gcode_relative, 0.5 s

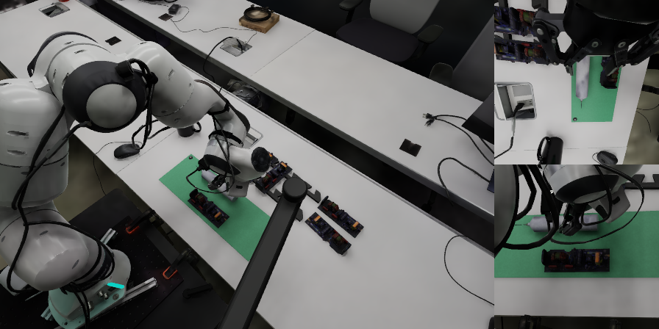R 469 21 94, -4 56 -83, -100 -4 3, 75. Camera 145 -435 977, 41 39 -82, 69 -73 0

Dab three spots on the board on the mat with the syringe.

G91 G1 X0.2 Y-0.2 Z-4.5 A0.1 B0.0 C0.2 S74.6
